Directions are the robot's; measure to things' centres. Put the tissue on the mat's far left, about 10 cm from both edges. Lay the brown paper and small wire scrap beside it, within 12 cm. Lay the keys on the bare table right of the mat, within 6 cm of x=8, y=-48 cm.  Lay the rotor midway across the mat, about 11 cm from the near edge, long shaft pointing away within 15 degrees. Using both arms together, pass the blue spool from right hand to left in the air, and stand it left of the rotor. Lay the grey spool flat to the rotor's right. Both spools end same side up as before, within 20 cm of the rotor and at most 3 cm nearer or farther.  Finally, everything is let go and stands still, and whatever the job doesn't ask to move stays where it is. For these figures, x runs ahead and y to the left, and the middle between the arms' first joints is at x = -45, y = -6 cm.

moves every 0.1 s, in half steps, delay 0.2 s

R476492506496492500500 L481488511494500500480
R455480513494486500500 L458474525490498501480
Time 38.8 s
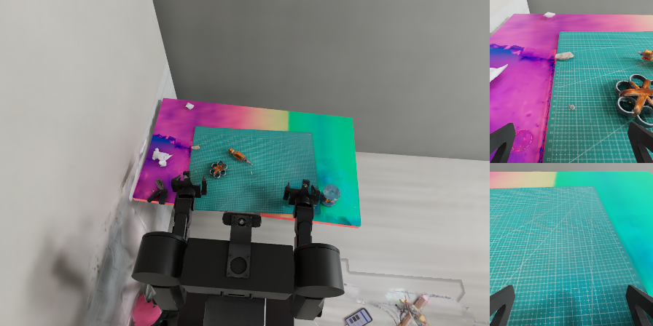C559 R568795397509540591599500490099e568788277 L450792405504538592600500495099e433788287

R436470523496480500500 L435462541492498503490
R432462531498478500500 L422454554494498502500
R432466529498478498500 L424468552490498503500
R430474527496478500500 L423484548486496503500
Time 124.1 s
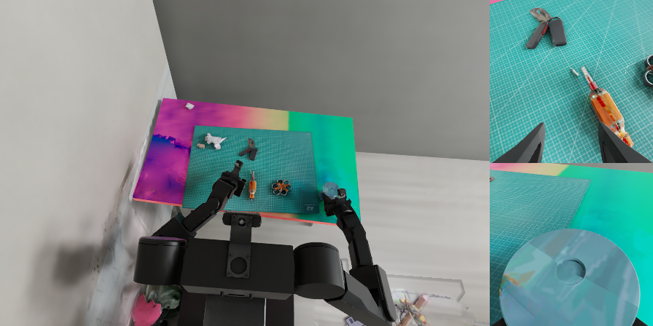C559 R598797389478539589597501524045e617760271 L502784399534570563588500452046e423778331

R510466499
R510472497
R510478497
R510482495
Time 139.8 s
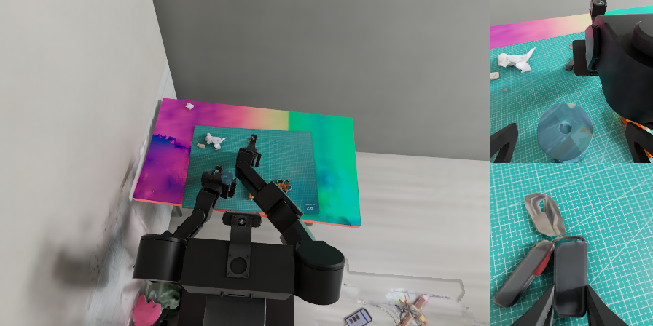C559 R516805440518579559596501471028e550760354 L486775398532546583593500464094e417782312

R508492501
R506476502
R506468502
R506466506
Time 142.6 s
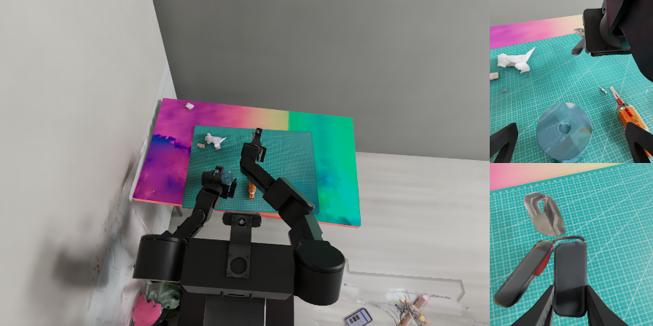C559 R526790439518578560596500471028e563755356 L487775398532546583593500463094e416781312

R532518470
R534514473496496502490
R544512471496496502490
R572516465
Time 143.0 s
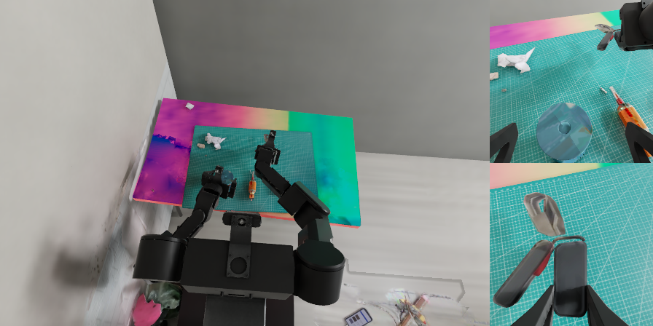C559 R535790435517578560596500473028e577756352 L487775398532546583593500463094e416781312

R556522472496500500490
R544520473
R542516469496496506490
R559516463496498504490
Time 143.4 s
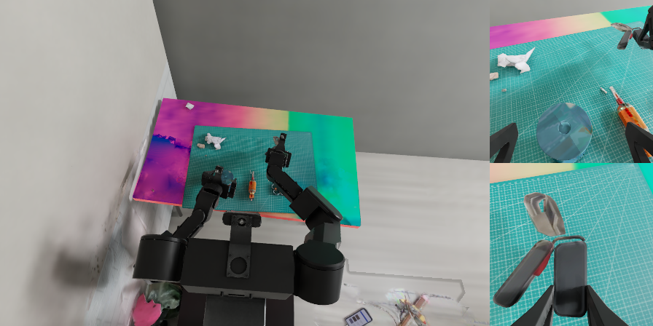C559 R548790432518577561596498474028e587757347 L487775398532546583593500463094e416781312

R558520472
R550518474496500502490e533514457
R544516471496496506490e534516451
R561522461496500506490
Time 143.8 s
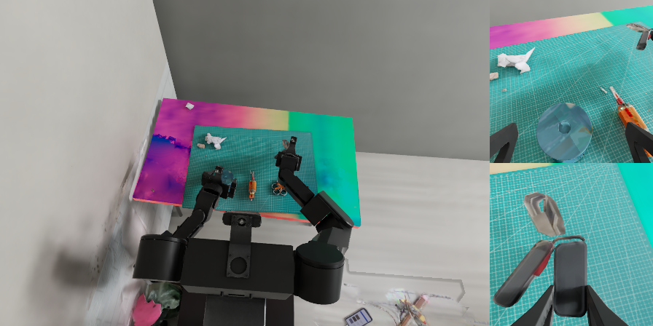C559 R558790428517577561597498476028e596757340 L487775398532546583593500463094e416781312

R558522472
R552516474496502502490
R546514473496496504490
R565520463
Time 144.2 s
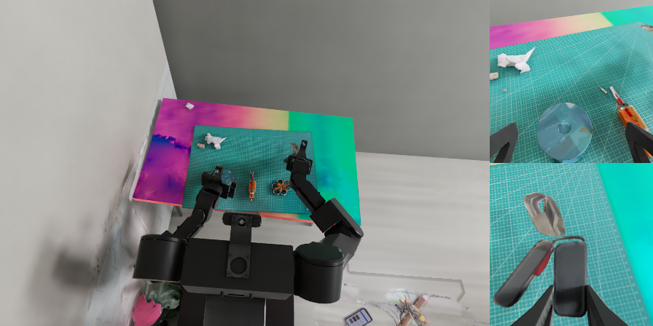C559 R569791424516578561597498476028e602757333 L487775398532546583593500463094e416781312

R560520469
R552518472
R546518473498496504490
R565522463
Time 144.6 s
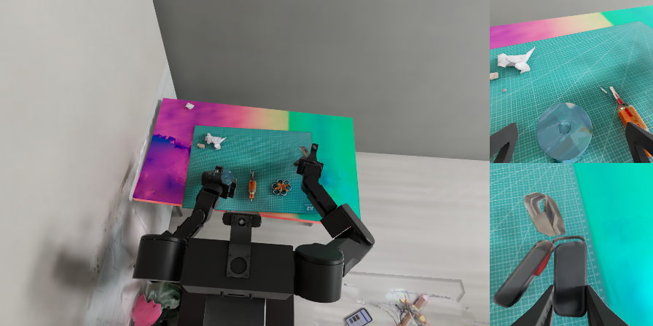C559 R580792420515578561597499478028e610755325 L487775398532546583593500463094e416781312

R562522469494504500490
R552518474
R550520474498498504490
R573526462
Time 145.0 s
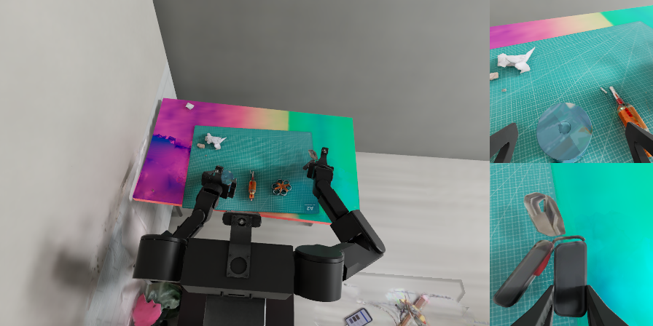C559 R589793417513578561598499480028e617753318 L487775398532546583593500463094e416781312

R564524467494504500490e521498456
R554522474e515500463
R554526474496500504490
R569536463494500502490
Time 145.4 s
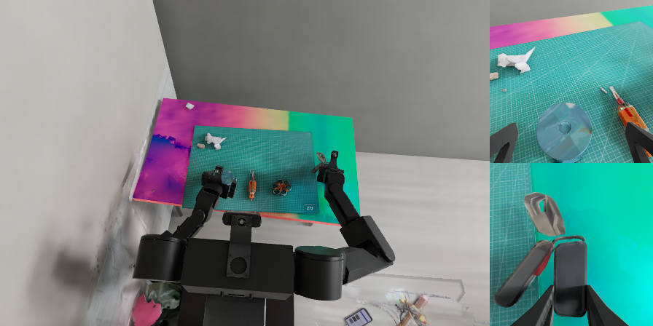C559 R600793413512577563598499482028e622750311 L487775398532546583593500463094e416781312

R585534462494504498490
R572532469494506500490
R548532474496504504490
R532530478494504504490
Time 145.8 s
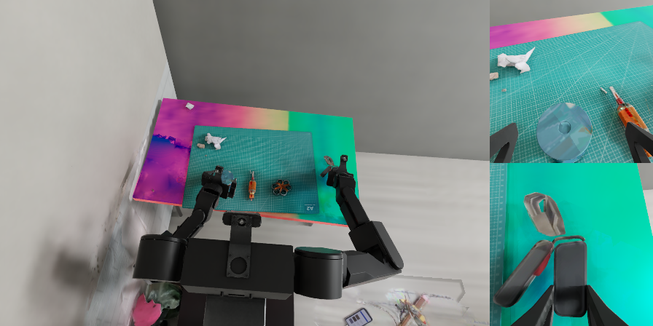C559 R612796409512577562599499484028e625748306 L487775398532546583593500463094e416781312

R528532478494504502490
R521532484
R519536483496504502490
R519536481494504502490
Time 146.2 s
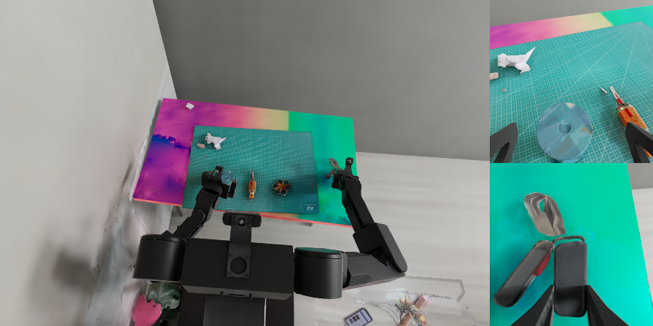C559 R615799408511577562599499484028e626747304 L487775398532546583593500463094e416781312

R513532483494502502490
R511532485496504502507
R507534485496504502500
R501538484494502504500
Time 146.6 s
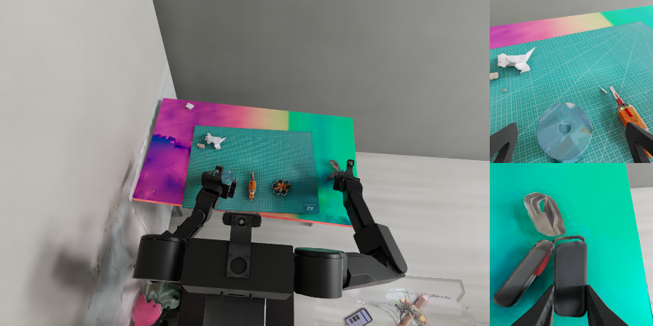C559 R618801407511577562599499484028e626747304 L487775398532546583593500463094e416781312

R497534486494502504517
R497528486496502504517
R495524488496502504511
R495526486494502504500
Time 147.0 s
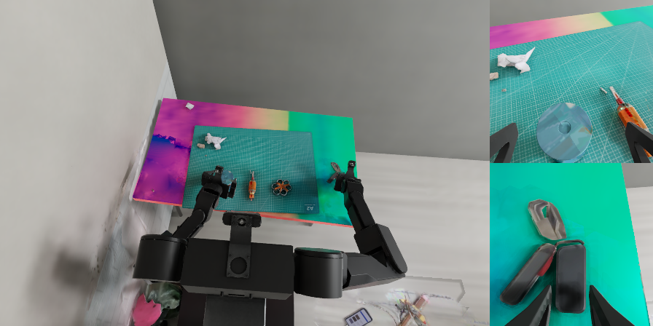C559 R619803407512577562599498483043e626747303 L487775398532546583593500463094e416781312

R495526486494502504500
R497524486496502504500
R495522488
R493514492
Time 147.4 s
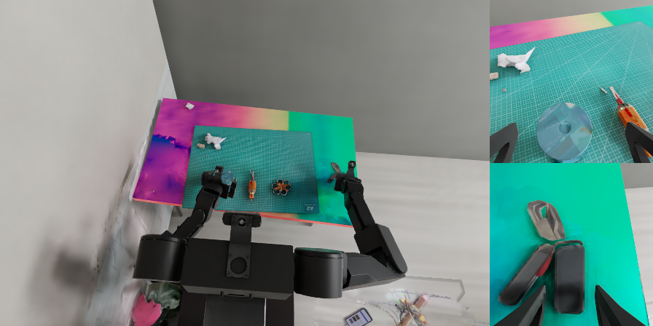C559 R619804406512578561598498483043e626747303 L487775398532546583593500463094e416781312

R494504500
R492502503
R496502500
hold
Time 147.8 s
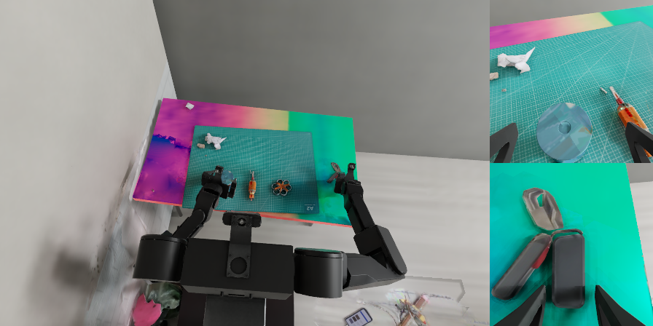C559 R619806405511579561598499482043e626748302 L487775398532546583593500463094e416781312

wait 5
R497478492
R497454482
R492418469
R501394456504498496500
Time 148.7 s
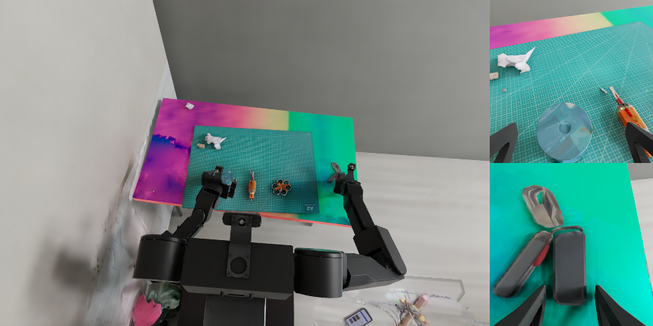C559 R618805404511579560598501481043e626747301 L487775398532546583593500463094e416781312

R508418473504496494500
R502460494504494496500
R502488502
R504492500
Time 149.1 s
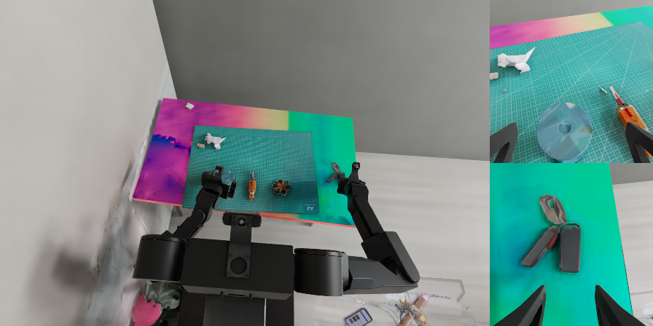C559 R617792398511579561598500482043e631741296 L487775398532546583593500463094e416781312

R504494500
R504496500
R502496500
R502496500
R502496500
R502496500
R502496500
R502496500
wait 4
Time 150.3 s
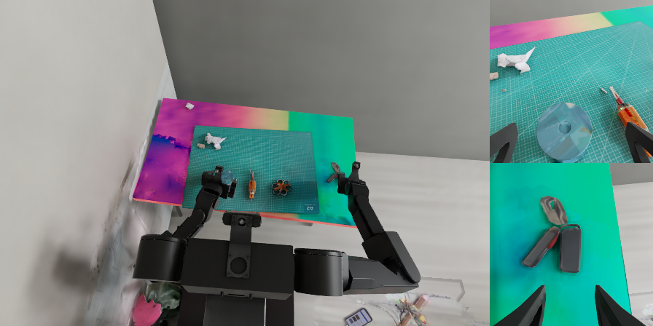C559 R617791398511579561598500482043e631741295 L487775398532546583593500463094e416781312

hold
hold
hold
hold
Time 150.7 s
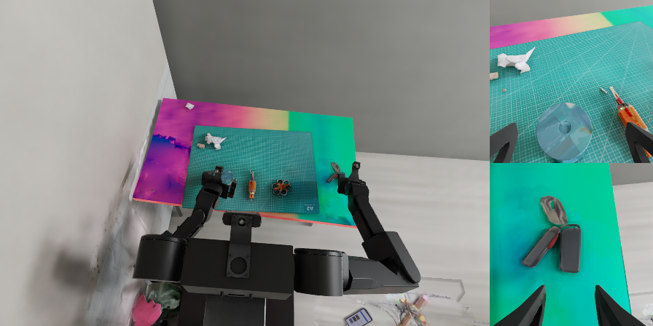C559 R617791398511579561598500482043e631741295 L487775398532546583593500463094e416781312

hold
hold
hold
hold
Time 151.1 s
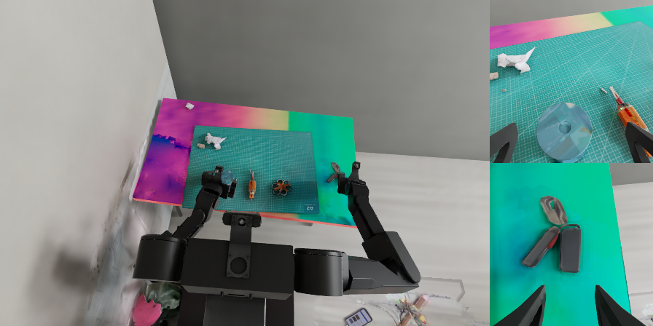C559 R617791398511579561598500482043e631741295 L487775398532546583593500463094e416781312

hold
hold
hold
hold
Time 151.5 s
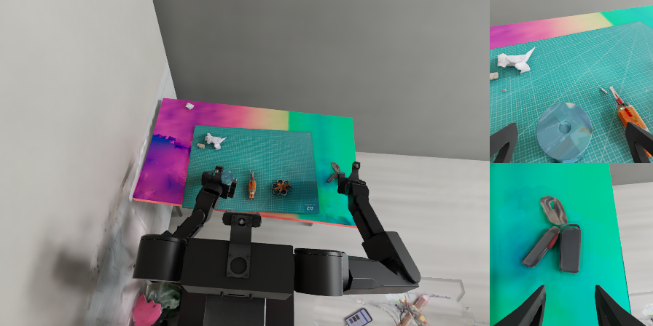C559 R617791398511579561598500482043e631741295 L487775398532546583593500463094e416781312

done
